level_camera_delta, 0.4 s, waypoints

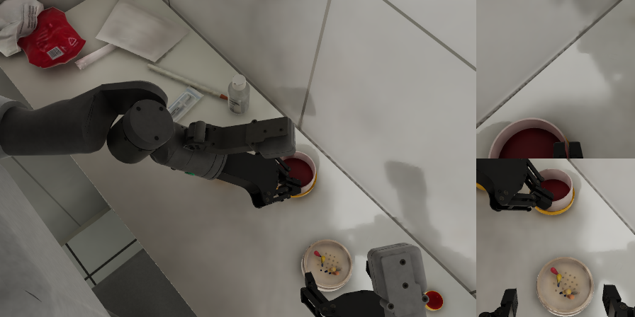R 126 592 121, -15 62 77, 98 0 19, 71. L 85 668 268, 82 57 -6, -7 0 -100, 4. Camera 699, 0 90 43, 100 0 0

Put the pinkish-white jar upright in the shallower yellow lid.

R500499499500500500501 L498502500500499500515
